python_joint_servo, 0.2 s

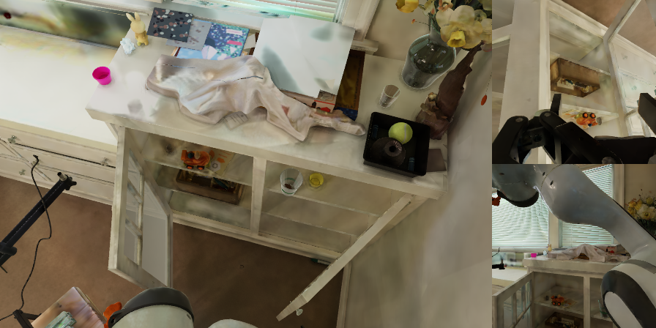R joints -14 48 -33 -107 69 104 -152, 466 -261 -178, 23 64 -73, -91 41 7, 78. Camera 385 -172 887, 32 31 -89, 69 -72 0
arm.servo_j([-0.243, 0.844, -0.582, -1.860, 1.203, 1.807, -2.661])
arm.gripper.move(0.078)

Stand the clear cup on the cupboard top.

arm.servo_j([-0.157, 0.700, -0.560, -2.054, 1.268, 1.933, -2.535])
